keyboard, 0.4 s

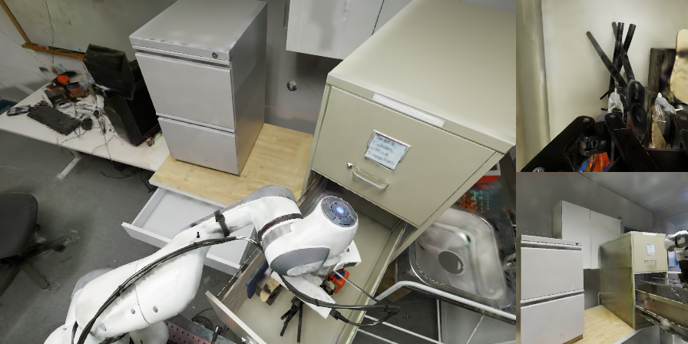R 126 749 217, -5 100 -8, -79 1 62, 32. Camera 1110, 0 77 63, 100 0 0

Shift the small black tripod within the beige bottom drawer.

> d5 r7 s23 e14 x31
